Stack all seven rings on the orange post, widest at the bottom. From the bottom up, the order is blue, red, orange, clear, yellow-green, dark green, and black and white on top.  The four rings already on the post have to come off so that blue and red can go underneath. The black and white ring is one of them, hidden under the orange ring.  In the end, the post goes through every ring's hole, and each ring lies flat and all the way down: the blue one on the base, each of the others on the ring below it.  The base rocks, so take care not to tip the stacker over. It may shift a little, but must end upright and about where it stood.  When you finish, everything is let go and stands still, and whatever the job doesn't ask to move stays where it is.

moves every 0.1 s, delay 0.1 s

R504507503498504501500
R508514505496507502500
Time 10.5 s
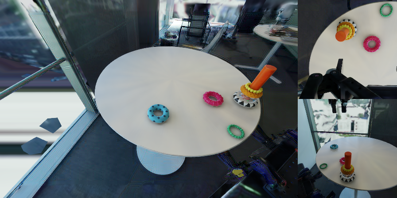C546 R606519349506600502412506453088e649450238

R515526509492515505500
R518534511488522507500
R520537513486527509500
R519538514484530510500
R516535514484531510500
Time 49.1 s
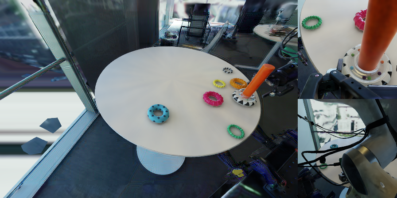C546 R625600359420557485482501598088e646467302

R499499502
hold
hold
hold
hold
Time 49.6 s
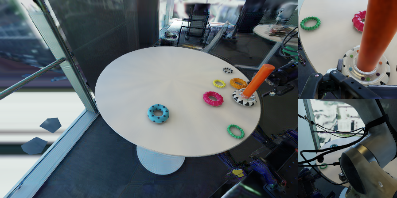C546 R625599359419557486483500599088e646467302

R498507501
R495514501
R493518501
R493522500
R494521500
R495519500
R497514501
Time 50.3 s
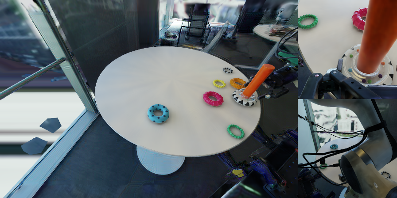C546 R622604359419557486484500599088e645468304

R499510502
R500507503
R501505503
R501505503
R501504503
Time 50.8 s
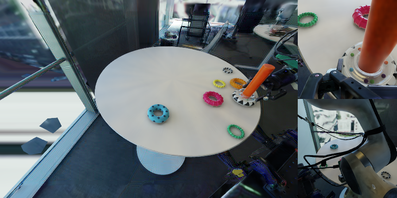C546 R622606359419557486484500599088e645470305

R500503502
hold
hold
hold
R499498500
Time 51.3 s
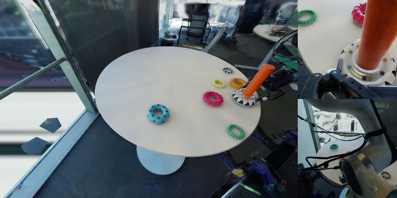C546 R622607359419557486483501599088e645470306

R499498499
R499498499
R499498499
R500498499
R500498499
R500498499
R500498499
R500498499
R500498499
R500498499
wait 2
R500499500500500500472
R500499500500500500472
R500499500500500500475
R500499500500500500479
R500499500500500500479
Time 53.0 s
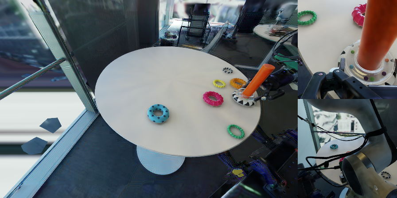C546 R622606359419557486483500599081e645470305

R500499500500500500479
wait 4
R500492499
R500484498
R500468496
R501454492
R502444490
R502439489
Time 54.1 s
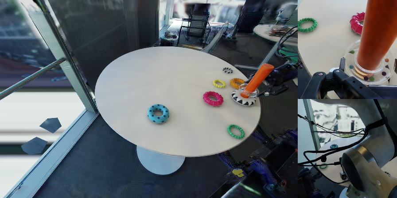C546 R622596360418556486483499599081e645465299

R502438490
R502439490
R502440491
R503442491
R503446492
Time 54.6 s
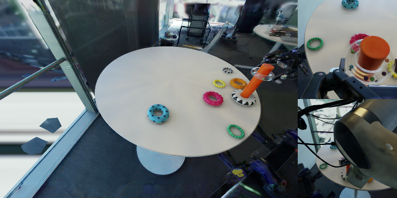C546 R622572360418556487483499599081e646456284

R503450492499500497490
R500462501498500497490
R497472509498500497490
R491482531498499497490
R486489551498499497490
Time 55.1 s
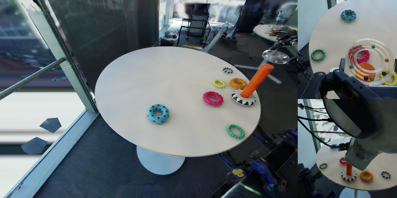C546 R621556362418556488484498599081e647453276

R481502570498499498490
R478516583497499498490
R480542583496498499490
R483562579496498499490
R487580570496498500490
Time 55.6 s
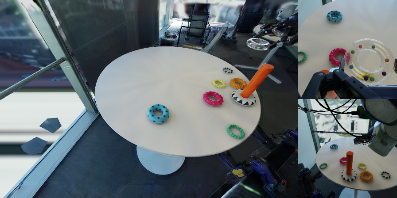C546 R614558385419558488484498599081e644461291

R489589563497499500490
R490593559
R490593558
R490588557
R489583556
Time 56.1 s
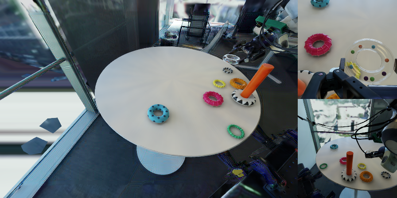C546 R608587402419557485483502599081e641481314

R489571550
R490560545
R494546534
R498536526
R500528519
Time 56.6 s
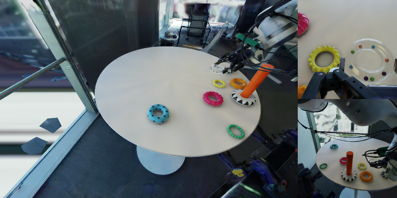C546 R605606413420557484481501598081e641499326

R501524515
R501518512
R501515511
R500512510
R500511510
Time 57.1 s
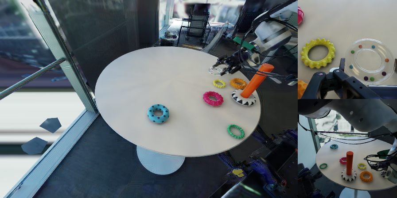C546 R605610414420557484481501598081e641503328

R500511509
R500511509
R500510507
R500507505
R500504503
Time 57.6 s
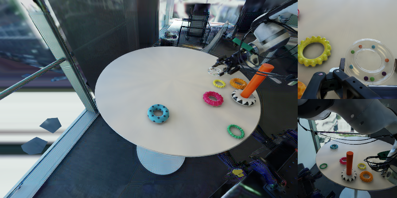C546 R605612416419557486483500599081e642505328

hold
hold
hold
hold
hold
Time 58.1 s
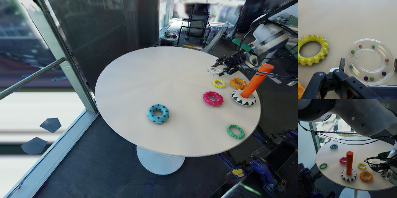C546 R605613417419557486483500599081e643506329

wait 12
R507495499500500500514
R514490500500500500507
R508481497502498500507
R500472494503496500500
R478460482508491501500
